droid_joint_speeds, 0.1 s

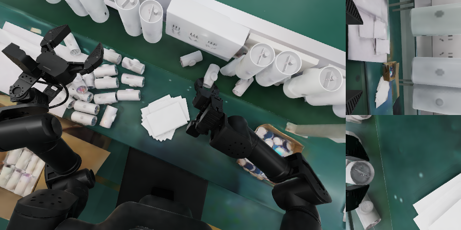R joints -33 -35 57 -116 82 -12 86, 476 -66 53, 65 -3 -76, 21 97 14, 44. L joints 3 13 34 -144 7 62 -43, 485 342 264, 94 -25 -25, -26 -97 -2, 108. Camera 264 29 764, 7 2 -100, 23 -97 0

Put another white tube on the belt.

[-0.05, 0.07, 0.02, 0.19, 0.03, -0.02, -0.11, 1.00, 0.00, 0.00, 0.00, 0.00, 0.00, 0.00, 0.00, 0.00]
